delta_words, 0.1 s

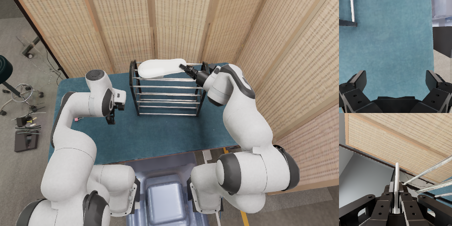R 86 768 667, -77 7 64, 30 92 26, 4. L -270 896 447, -1 100 -2, 2 -2 -100, 85. Camera 1204, 2 89 46, 100 -2 0

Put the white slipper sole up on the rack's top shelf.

R down 8 away 1 tipaway 0 close 4
